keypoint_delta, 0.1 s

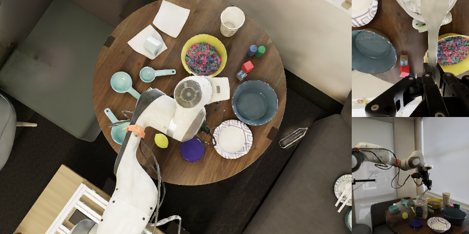R 108 1248 281, 23 94 26, -76 0 65, 12. Camera 1481, 0 99 14, 100 0 0

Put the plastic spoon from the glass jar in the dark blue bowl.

R502492508488502504505502489
